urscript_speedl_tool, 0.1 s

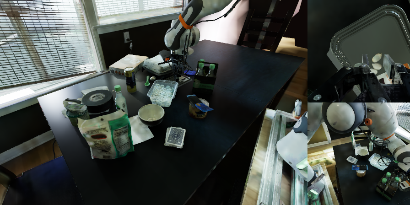R 131 456 880, 1 100 -2, -16 2 99, 30. Camera 480, -2 59 81, 100 4 0

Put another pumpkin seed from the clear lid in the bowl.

speedl(in_tool([0.000, -0.001, 0.013, 0.00, 0.00, 0.00]), a=5)
rq_move(166)
